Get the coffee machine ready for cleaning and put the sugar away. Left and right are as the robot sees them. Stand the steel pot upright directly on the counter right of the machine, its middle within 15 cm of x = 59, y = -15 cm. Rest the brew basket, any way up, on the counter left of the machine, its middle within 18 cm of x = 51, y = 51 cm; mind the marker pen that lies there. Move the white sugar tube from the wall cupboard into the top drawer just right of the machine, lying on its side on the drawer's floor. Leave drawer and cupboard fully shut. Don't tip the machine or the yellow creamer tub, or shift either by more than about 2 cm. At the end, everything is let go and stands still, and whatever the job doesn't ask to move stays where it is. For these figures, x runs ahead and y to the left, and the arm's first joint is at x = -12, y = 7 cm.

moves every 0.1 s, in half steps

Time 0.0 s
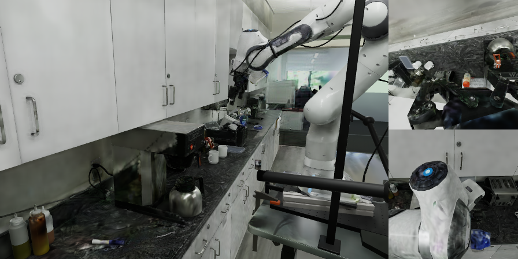C512 R555537572492593536440524424088e651456472

R494516500492510510495
R489532500482522519495
R483548500473532526491
R480556503467538528500
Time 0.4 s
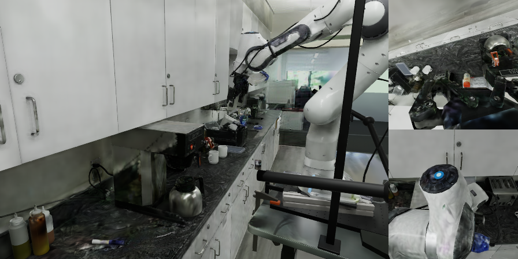C512 R554541571489595530431514429080e650455474

R475560503465540523492
R471560503464542520500
R467560502464546514491
R464556505467548508495
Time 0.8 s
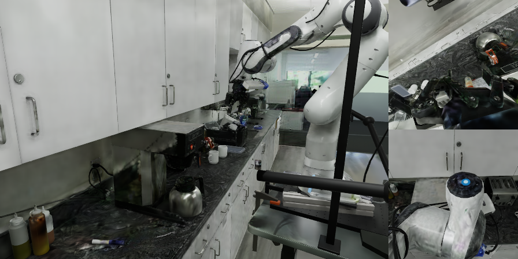C512 R553551571485598516417496444070e644453480

R462556509469550503491
R461558511468550498495
R461564511472552493489
R461568511474554490494
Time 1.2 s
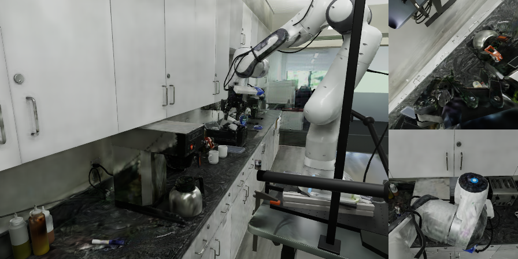C512 R550560571488599506406491467060e635450488

R460576510478556489490
R458582509481556488500
R455588510483552493492
R453590516486548497500
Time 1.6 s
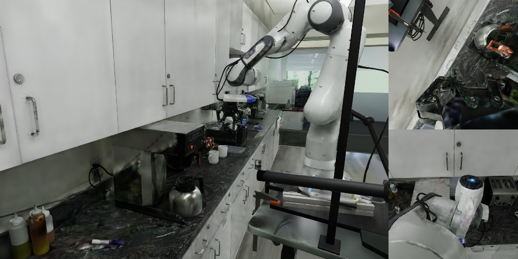C512 R546572571495600499400494492051e623450498

R454592518484542502500
R455592521481536505500
R457590515471536508500
R459588512464536509500
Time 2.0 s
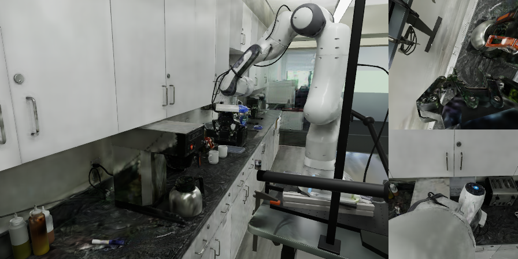C512 R541586571492599489401493512050e612452507

R463574507461536511500
R468562500460536510500
R474544490460538510500
R475530482459538512500
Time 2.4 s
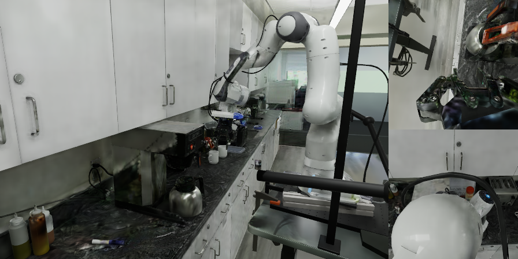C512 R538596569484595473406494533050e604456516

R477518476460540514500
R478512474462540515500
R479508470463542518500
R480506469465542518500
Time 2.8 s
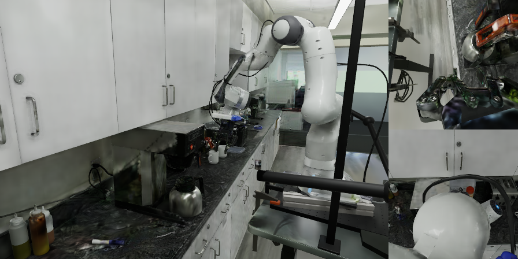C512 R536600565471587461415496553050e602459520

R482504463466542521500
R488504461468544522500
R491500458469544524500
R493498457473544526500
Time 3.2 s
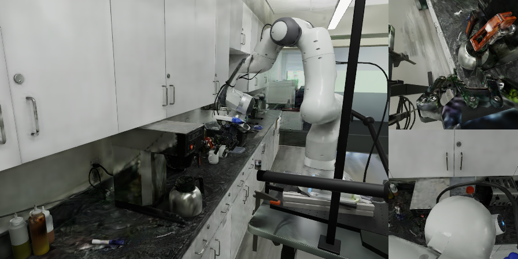C512 R534602560453577456430498571050e602459523

R495494457474544528500
R495492457477546530500
R495490457479546531500
R495488457483546532500
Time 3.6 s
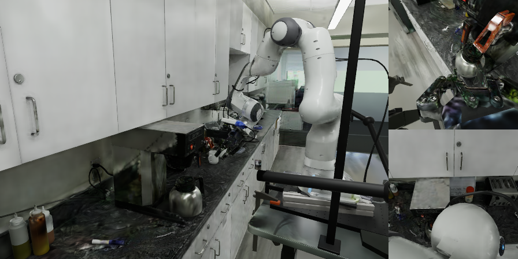C512 R533603554434564461449500586050e603459523

R495486459485546533500
R494484461487546533500
R493484463489546534500
R491484464491546535500
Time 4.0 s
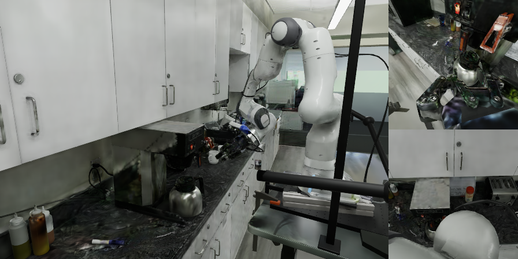C512 R531602548418550474470500595050e604460524

R488488465494548536500
R487492467494548536500
R482496469497548535500
R478500474499548534500
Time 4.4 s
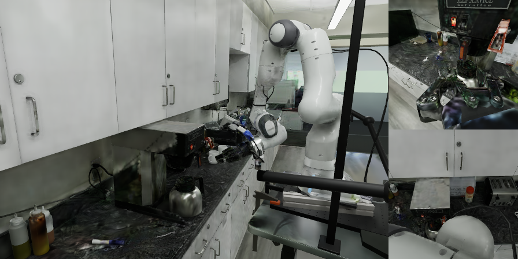C512 R528601542406534493493500600050e601462527

R467504480501544530500
R462506487502538527500
R460508493503532520500
R467506498502524516500
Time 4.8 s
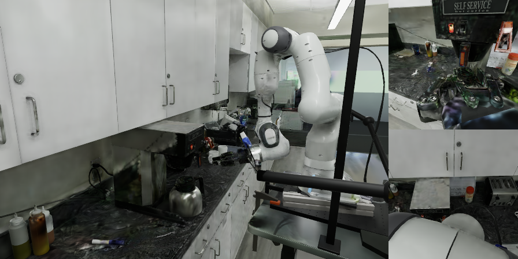C512 R523602539403521510511500599050e595467532

R471506503503516510500
R473502509502508505500
R473500513503506503500
R471498512
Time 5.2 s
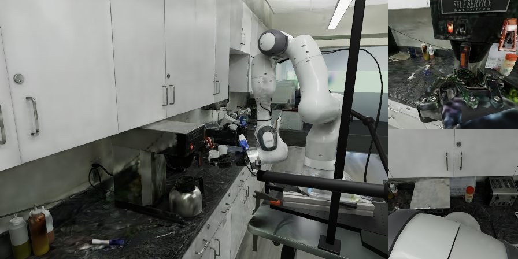C512 R520603539403518514515500599050e593470535

R471498508e498508510
R472502506e497510512
R476504506
R485506511
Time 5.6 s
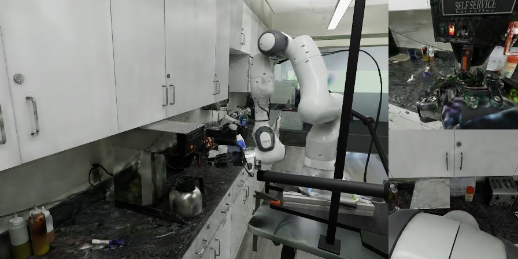C512 R516602538402517514514500599050e592471535

R493506512
R496506511
R498504510
R498504510
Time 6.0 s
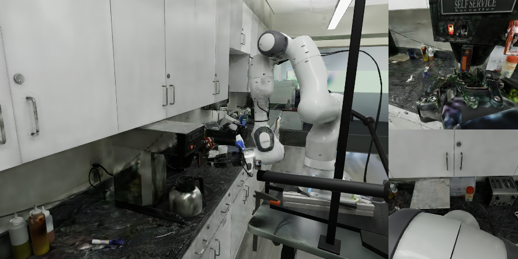C512 R516603539403517515515500599050e592471536

R497502507
R498502506
hold
hold
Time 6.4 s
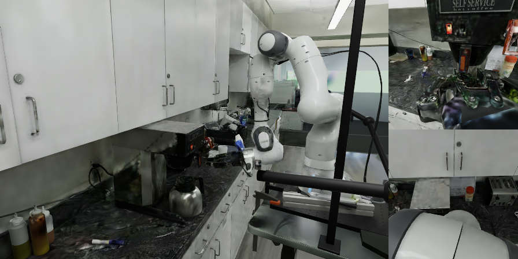C512 R516603540403518516516500599050e592471536

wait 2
R470500505
R442502511499502502500
R422502512
R432504508
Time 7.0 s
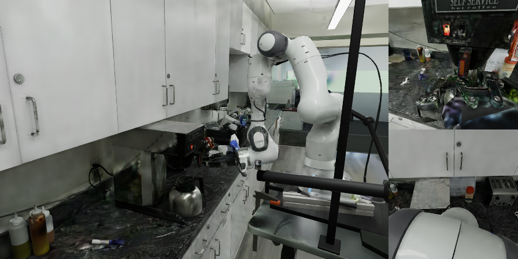C512 R509602542403517518518499598050e591472536

R442508511
R455510517e492516514
R461510521e496514516
R470508521
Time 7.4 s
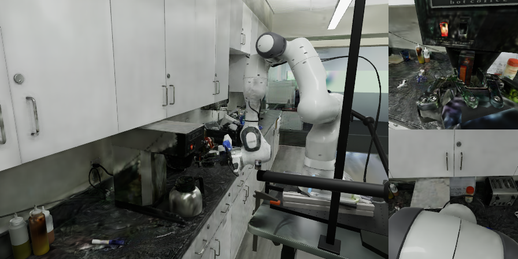C512 R502603544403517517517499599050e589474537

R477506521
R482506519
R483504517
R483502515
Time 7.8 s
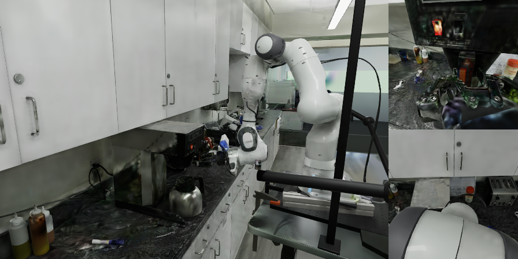C512 R499604547403517518518498598050e589475539

R487502512e507506514
R487502512e509506516
R487502512
R490502509
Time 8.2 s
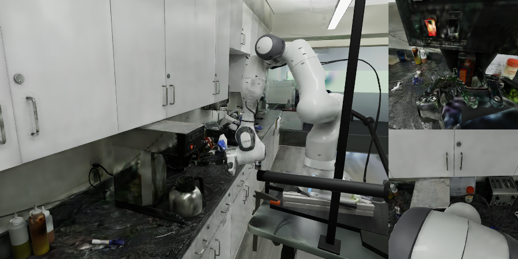C512 R498604549403517519519499598050e590476540

R495500502
R496500499
R498500495
R498500495
R498498495
R500498496
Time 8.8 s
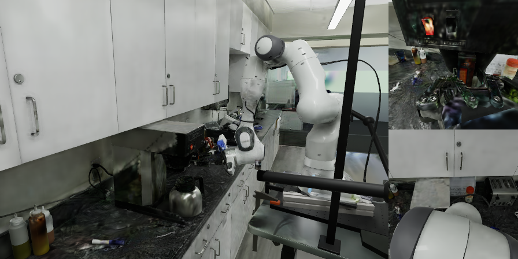C512 R497605549403517518519499598050e590476541

R500498496
hold
hold
hold
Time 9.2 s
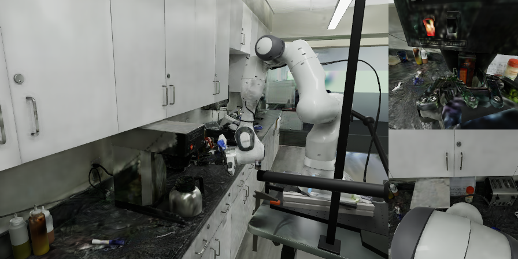C512 R497604549403517517517500599050e590476541

hold
hold
R500500500500500500460
R500500500500500500460
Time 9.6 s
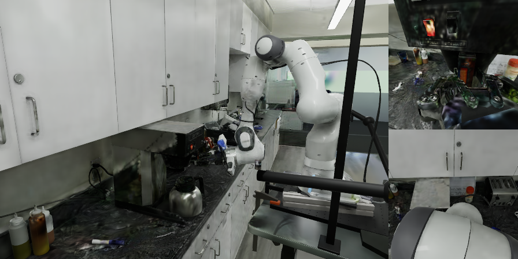C512 R497604549403517517517500599043e590476541

R500500500500500500460
R499498502500500500462
R496494500502500501472
R496494500502500501474
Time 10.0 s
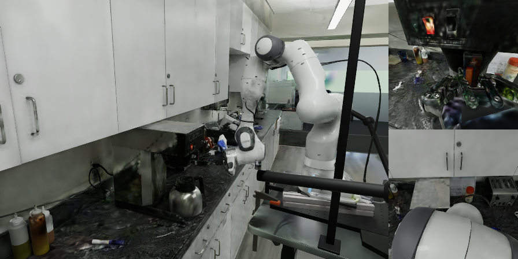C512 R498605549403518517517500599027e590477541

R496494500502500501474
R496494500502500501474
R496494500
R496494500
R496494500
R496494500
R508494501502496501490
R522494500502492501490
R539494500502488501490
R554494500500484500490
R580494499500476500490
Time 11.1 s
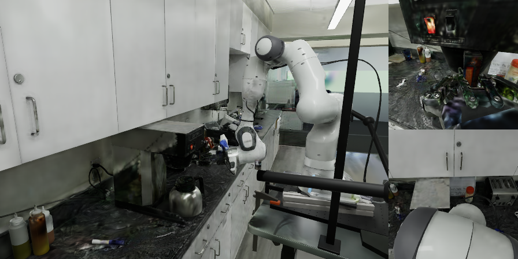C512 R500605549402517510510500599027e591476542

R601494499500470500490
R617494497498460499490
R623494495498454499490
R621494494498452499490
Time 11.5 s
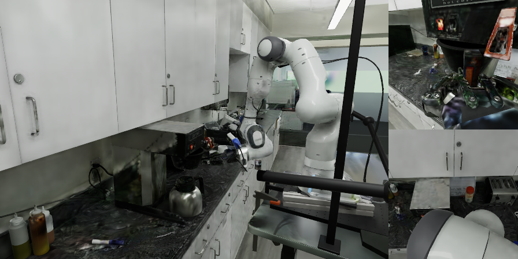C512 R513605549402517488487499599027e597475544

R612496495498450499490
R607496491496454500490
R605496484494456500490
R592496478493464502490
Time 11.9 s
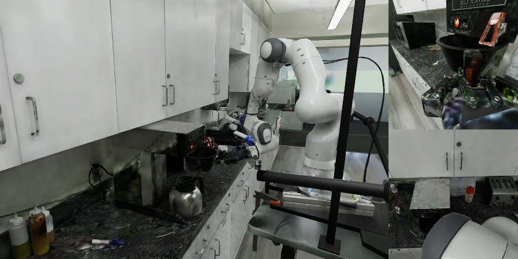C512 R528605548409520463462498593027e602475547

R555504453493476497490
R517510429491488494490
R495514410491494490490
R476520398491498486490
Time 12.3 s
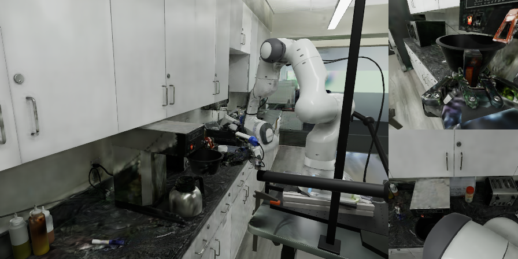C512 R531607541413522455454500589027e601475546

R462520399491504484490
R455518407494508483490
R453514413496510483490
R453512417497512481490
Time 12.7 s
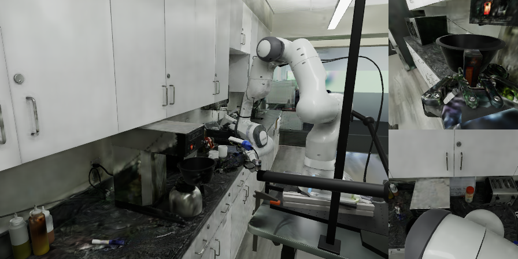C512 R522611528415527455455505589027e595475543

R456510420498512482490
R457510423498512482490
R457510423498512482490
R458510426498512484490
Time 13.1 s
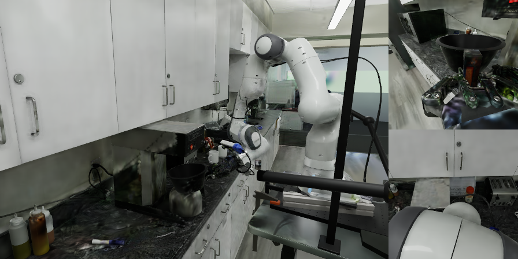C512 R513614516415533459459509591027e588474537

R458514427498512484490
R457516429498512484490
R453520434499512487490
R450524437500510489490
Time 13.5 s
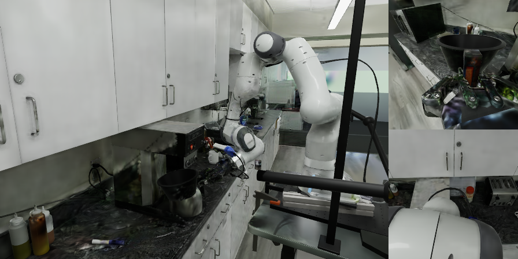C512 R504616505416538462463512592027e583474531

R447532438500508489490
R447540438499508491490
R447548438500506494490
R467544459500506494490
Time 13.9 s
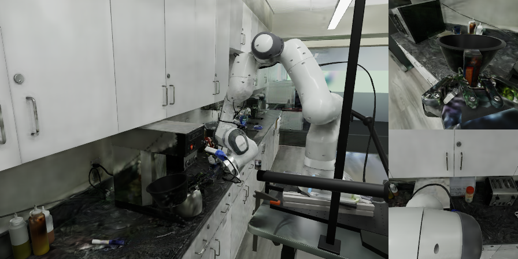C512 R495618495416540463465513593027e577477527

R469548464501504496490
R472546472501506496490
R472544474503506499490
R480538479
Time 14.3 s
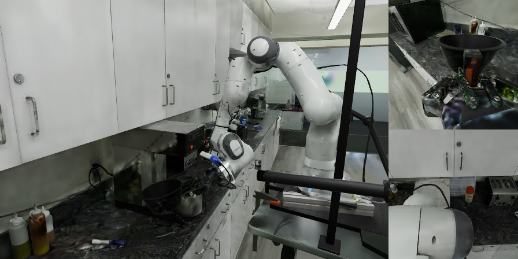C512 R489621490416540463466513593027e572481527

R485536479
R487532484
R491530486
R492528488503502497490
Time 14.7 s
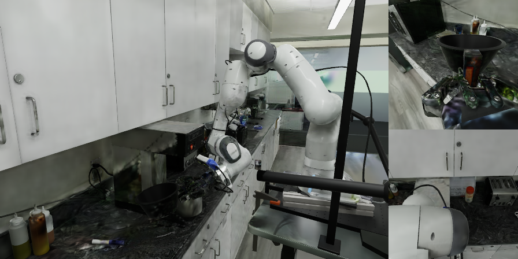C512 R486624487416540463466513593027e569484527

R494528487
R495526490
R495526490503502499490
R497526490
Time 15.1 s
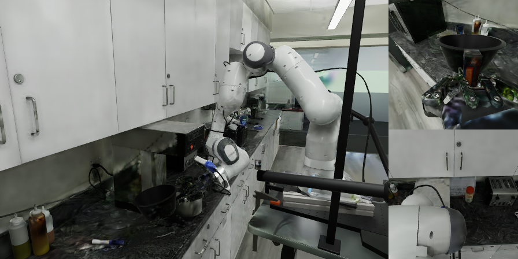C512 R484625485416540463465512593027e568486526

R500524494
R505522498
R508518501
R510516502
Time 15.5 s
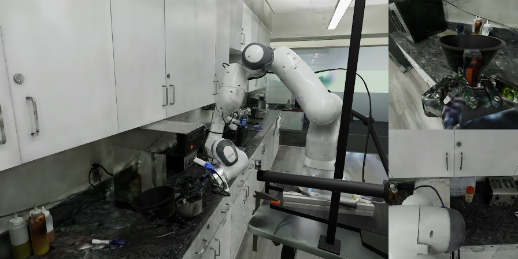C512 R483626485416540462464512593027e567488527

R510514502
R511514500
R509510499
R506504500
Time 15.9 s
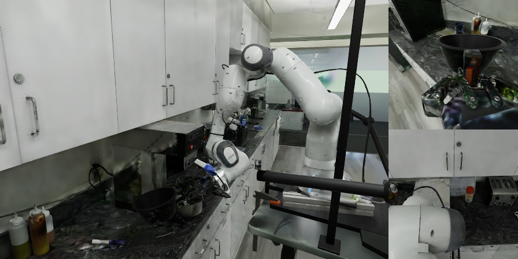C512 R484628485416541464466512593027e566489527

hold
R501496503
R501496503
R501496503
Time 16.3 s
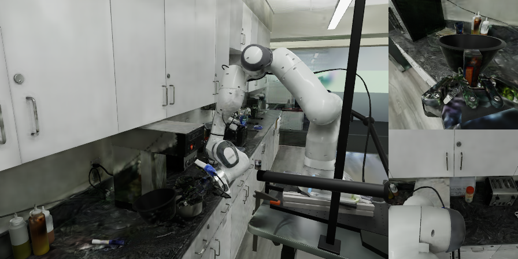C512 R484628484416541464466512593027e566489527

R501496503
R501496503
hold
hold
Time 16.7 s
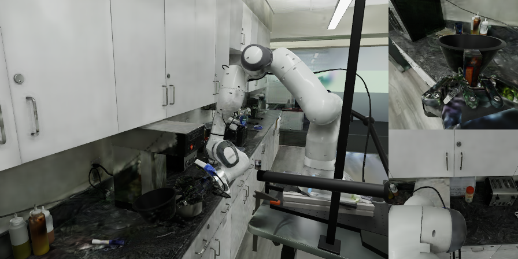C512 R484628485416541464466512593027e566489528

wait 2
R483512483500498504490
R464528466502496507490
R444544452501494513490
R428562442502492516490
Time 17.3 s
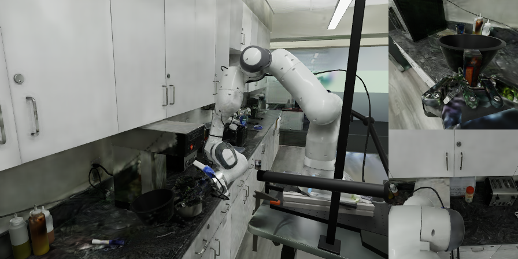C512 R481629481416539463464510593027e564492527

R423576439503492520490
R424586442503492520490
R429596451503492520490
R433602456503492519490
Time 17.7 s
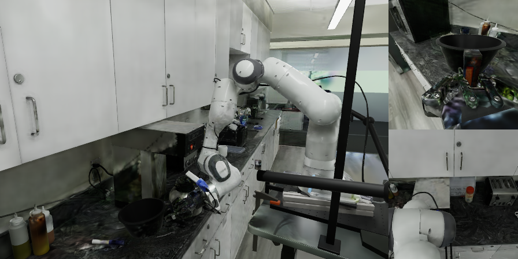C512 R471637473414532460460505591027e557505525

R440608461503490519490
R446610463502490516490
R463588473501490513490
R475586482501492509490
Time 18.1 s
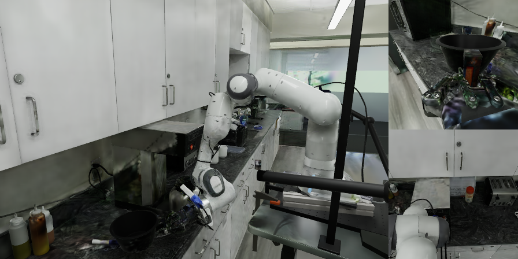C512 R465648469413528459458502591027e552519523

R485580488501492509490
R490576492502494507490
R495562491502494507490
R498558488500494504490
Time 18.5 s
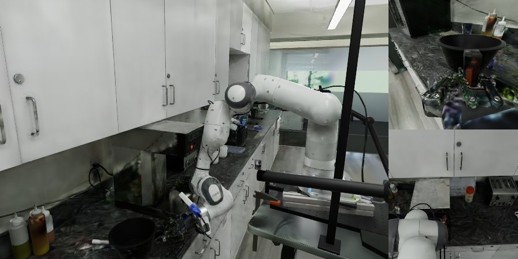C512 R463656469413527460458501591027e551527522

R501552487500492504490
R501548487500492504490
R503542488500492504490
R503540488500492504490
